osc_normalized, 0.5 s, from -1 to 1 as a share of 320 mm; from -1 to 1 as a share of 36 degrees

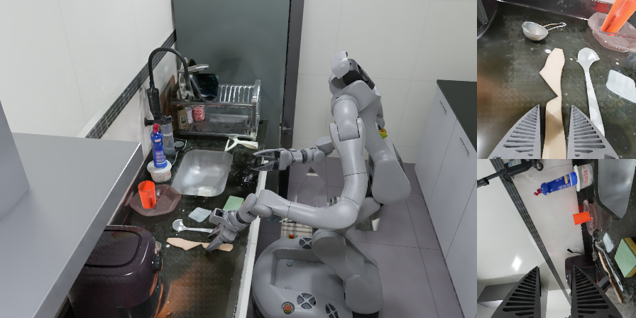R 341 -66 193, 82 54 18, 4 26 -97, 59. L 485 315 25, 58 -14 -80, 1 -98 18, 54. Camera 173 1565 1327, 13 -82 -56, -99 -15 0

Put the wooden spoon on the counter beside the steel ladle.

[-0.001, -0.001, -0.001, 0.000, 0.000, 0.000, 0.00, -0.020, 0.006, 0.036, 0.004, 0.000, 0.000, 0.08]
